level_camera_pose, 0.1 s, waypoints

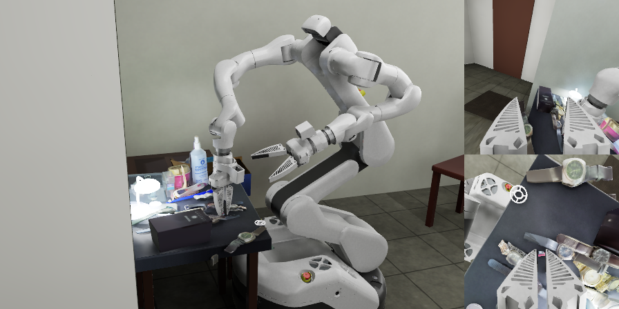R -35 860 1715, -1 100 -1, -71 -1 -71, 20. L 103 616 1559, -89 33 -31, -41 -29 87, 119. Camera 877, 0 34 94, 100 0 0
R491715679499600499429499429020 L526654640411533469459471587119

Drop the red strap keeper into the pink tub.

R491715679499600499429499430015
